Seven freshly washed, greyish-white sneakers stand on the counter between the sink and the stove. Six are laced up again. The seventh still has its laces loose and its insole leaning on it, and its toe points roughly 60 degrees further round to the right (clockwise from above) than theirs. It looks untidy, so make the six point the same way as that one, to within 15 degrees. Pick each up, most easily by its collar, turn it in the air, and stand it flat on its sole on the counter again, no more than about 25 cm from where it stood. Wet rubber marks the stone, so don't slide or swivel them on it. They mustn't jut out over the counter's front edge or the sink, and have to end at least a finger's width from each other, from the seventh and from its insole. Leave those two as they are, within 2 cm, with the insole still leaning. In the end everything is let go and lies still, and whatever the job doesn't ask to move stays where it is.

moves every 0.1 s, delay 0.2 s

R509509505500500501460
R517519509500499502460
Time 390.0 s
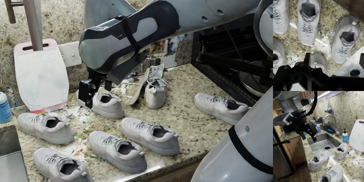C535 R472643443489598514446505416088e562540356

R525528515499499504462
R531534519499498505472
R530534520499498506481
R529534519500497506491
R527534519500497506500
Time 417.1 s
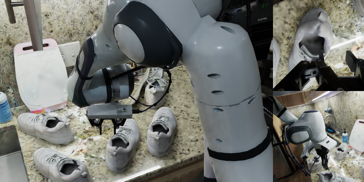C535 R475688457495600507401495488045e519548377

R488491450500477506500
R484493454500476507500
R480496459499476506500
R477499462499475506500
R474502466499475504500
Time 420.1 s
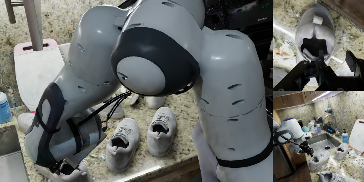C535 R442694424485598514444503417045e510550361

hold
hold
hold
hold
hold
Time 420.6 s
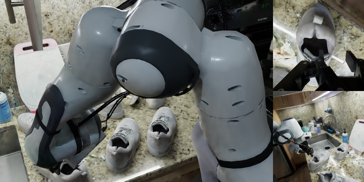C535 R442694424485598515444504417045e508552361

R497515502
R493529506499501499500
R490538509
R490544512500500498500
R490548513
R491541510
R493533508
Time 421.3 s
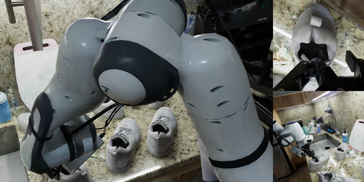C535 R440705426488598514443504418045e501557363

R495522505
R496513502
R497506501500500502460
R497502500500500502460
R497500500500500502460
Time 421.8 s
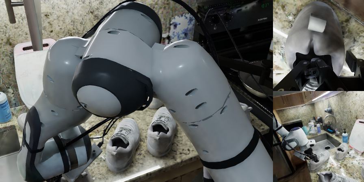C535 R439714427489598514443506418042e494563366

R498500500500500502467
R498501500500500502476
R500501501500499502479
R500500501500499501479
R500500501500500501480
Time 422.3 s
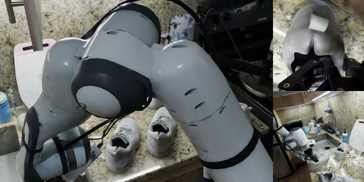C535 R439714427488598515443505418020e493564366

hold
hold
hold
hold
R502490500
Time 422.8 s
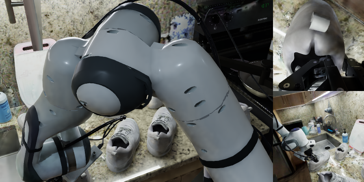C535 R439714427487598514443505418019e494563367

R503481499
R503466499
R503452496
R503441490
R504435484497500500490
R507442481496501500490
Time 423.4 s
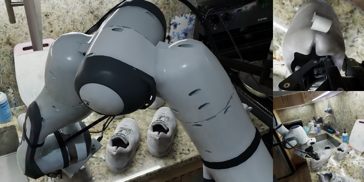C535 R438705431487598518443508418019e498560364

R509453481495501500490
R510471481495501499490
R510485484496501499490
R509493486497501499490
R507496488497501498490
